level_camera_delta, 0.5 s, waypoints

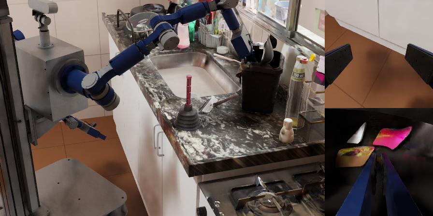R 376 738 1731, 49 86 -12, -22 0 -97, 5. L -386 1482 2455, 50 68 53, 71 3 -71, 86. Base. Camera 903, 0 47 88, 100 0 0

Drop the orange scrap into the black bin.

R501497500501500500519 L498501499499499500500 B500500500
